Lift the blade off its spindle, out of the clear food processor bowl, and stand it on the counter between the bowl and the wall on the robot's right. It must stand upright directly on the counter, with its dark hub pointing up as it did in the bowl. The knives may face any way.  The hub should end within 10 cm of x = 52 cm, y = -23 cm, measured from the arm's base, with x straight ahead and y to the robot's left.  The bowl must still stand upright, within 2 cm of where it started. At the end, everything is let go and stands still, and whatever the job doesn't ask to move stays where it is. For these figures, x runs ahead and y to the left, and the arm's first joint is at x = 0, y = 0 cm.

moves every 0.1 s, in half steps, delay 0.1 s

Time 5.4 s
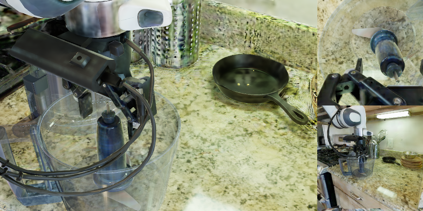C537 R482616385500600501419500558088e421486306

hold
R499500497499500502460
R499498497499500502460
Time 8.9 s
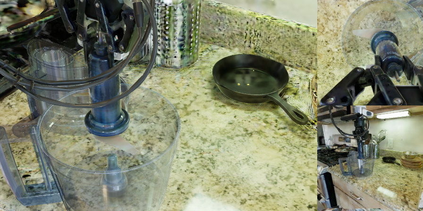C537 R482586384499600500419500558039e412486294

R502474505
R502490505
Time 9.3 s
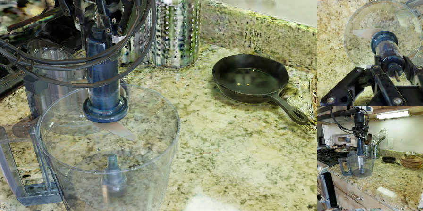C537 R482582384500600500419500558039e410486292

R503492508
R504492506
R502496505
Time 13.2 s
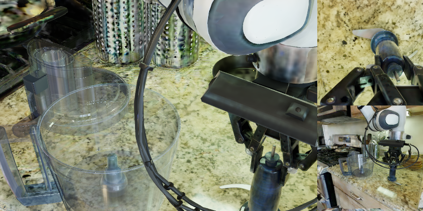C537 R538622368500600501419499559039e446496321

R495492502
R497494501
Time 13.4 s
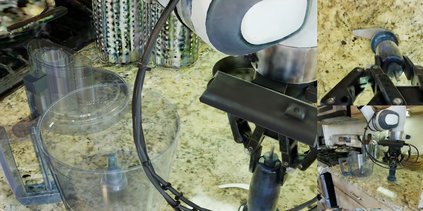C537 R538622368500600501419499559039e446496321

hold
hold
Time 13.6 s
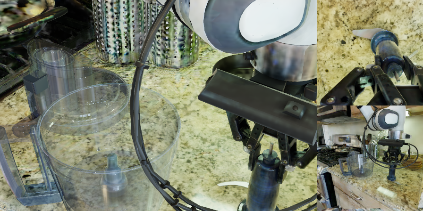C537 R537621369500600501419499558039e446495320

hold
hold
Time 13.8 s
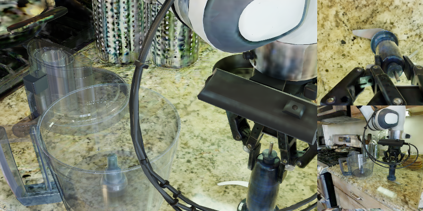C537 R537621369500600502419499558039e446495320

R501506498
R501512498
R503516499
R504518502
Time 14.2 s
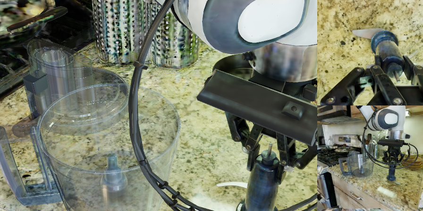C537 R537621368500600501419499559039e446495320

R505520503
R507522504
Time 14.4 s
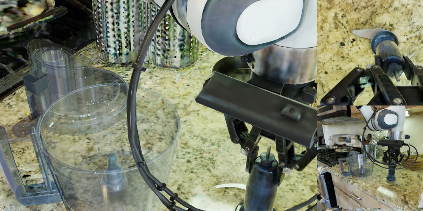C537 R536622368500600501419499559039e446495320

R507524504
R507526504
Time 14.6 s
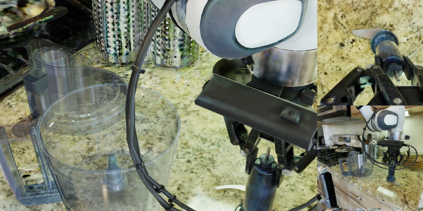C537 R536623368500600501419499559039e446496321

R507526504
R507528504
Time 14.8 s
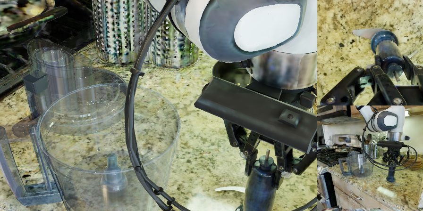C537 R536623368500600501419499559039e446496321

R500500500
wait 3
R500500500500500500540
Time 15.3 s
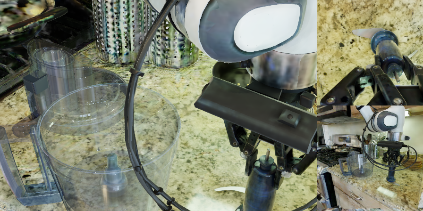C537 R536623368500600502419499559039e446496321

R500500500500500500540
R500500500500500500540
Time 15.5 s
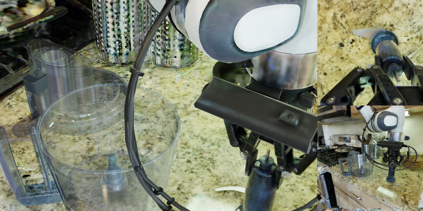C537 R536623368500600502419499559044e446496321

R500502500500500500540
R498504499500500500531
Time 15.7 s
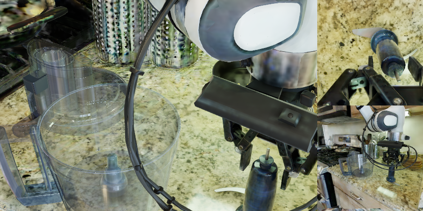C537 R536623368500600502419499559067e446496321

R498504499500500500521
R498504499500500500512
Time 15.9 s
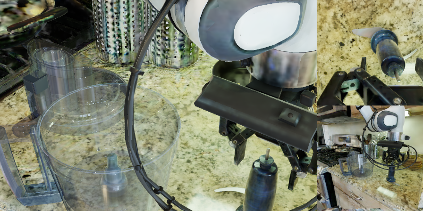C537 R536623368500600502419499559087e446496321

hold
hold
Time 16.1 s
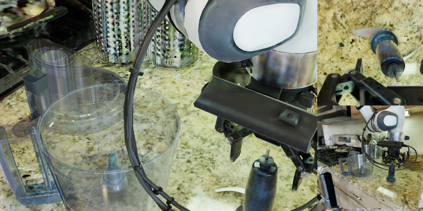C537 R536623368500600502419499559088e446496321

hold
hold
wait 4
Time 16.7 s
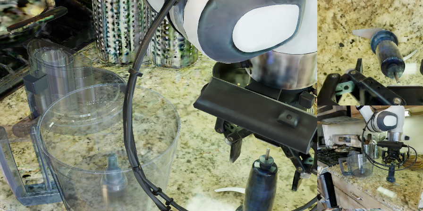C537 R536623368500600502419499559088e446495321

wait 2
R500494500
R500486500
R500470500
R500452500
R498426499
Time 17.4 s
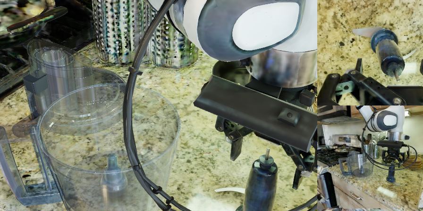C537 R537621369501600503419499559088e445495320

R497406496
R498388495
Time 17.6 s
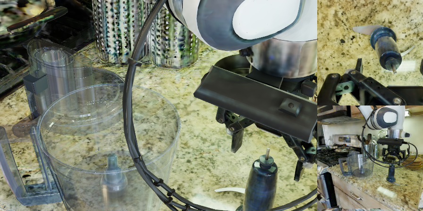C537 R536618369501600504419499559088e444494319

R500378491
R501380489495502502500
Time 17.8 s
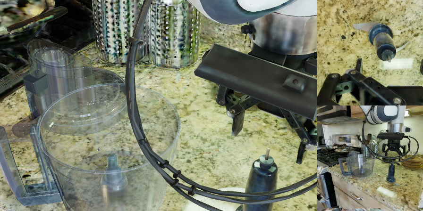C537 R536608370501600505418498558088e440492315

R502384487493504501500
R504420487493504501500
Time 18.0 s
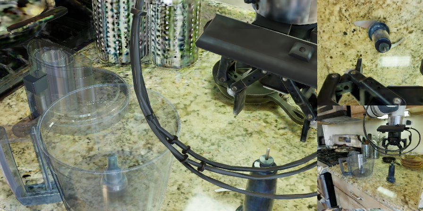C537 R536599370501600505418498557088e437490313

R504454487492504503500
R506482487492506503500
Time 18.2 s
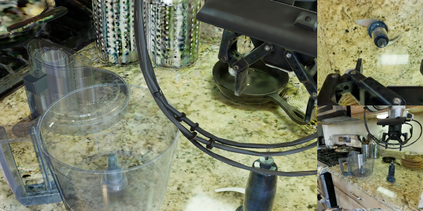C537 R536594370501600505418498557088e436490311

R506498487492506503500
R508500488490506502500
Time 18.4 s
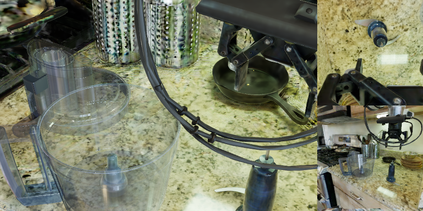C537 R535593370500600505418497557088e435489311

R508500488491506500500
R510498494493504501500
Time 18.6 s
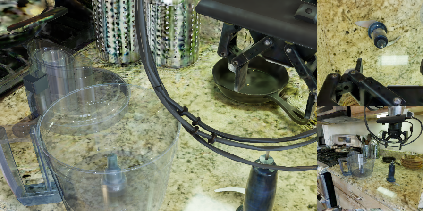C537 R535593368500600503418498558088e435489311

R509498500
R505500503
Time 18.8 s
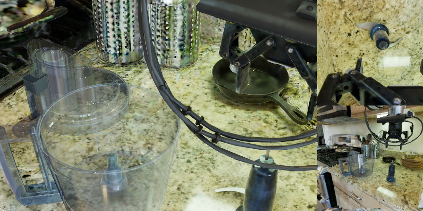C537 R536593368500600502419499559088e436490311

R505502504
hold
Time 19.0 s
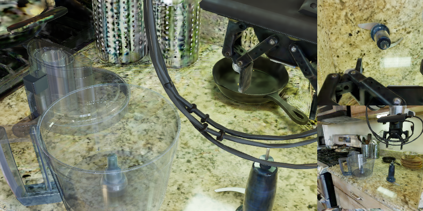C537 R537593368500600501419499559088e436490312

hold
hold
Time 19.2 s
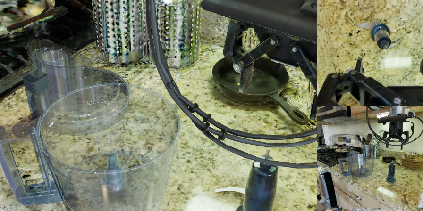C537 R537594368500600501419499559088e437490312

hold
hold
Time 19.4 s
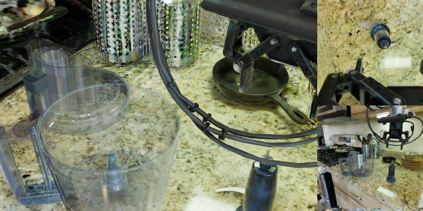C537 R537594368500600501419499559088e437490312

hold
hold
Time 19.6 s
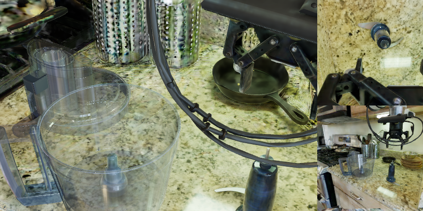C537 R537594368500600501419499559088e437490312

hold
hold
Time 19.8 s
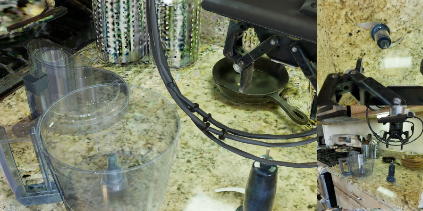C537 R537594368500600501419499559088e437490312

hold
hold
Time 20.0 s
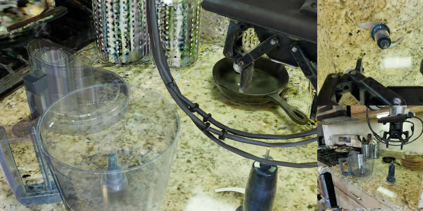C537 R537594368500600501419499559088e437490312

hold
hold
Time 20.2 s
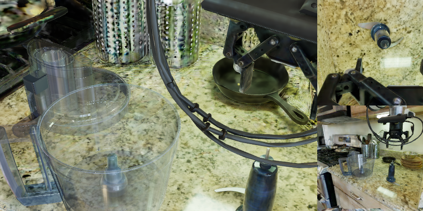C537 R537594368500600501419499559088e437490312

hold
hold
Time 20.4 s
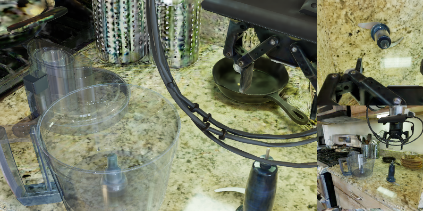C537 R537594368500600501419499559088e437490312

done
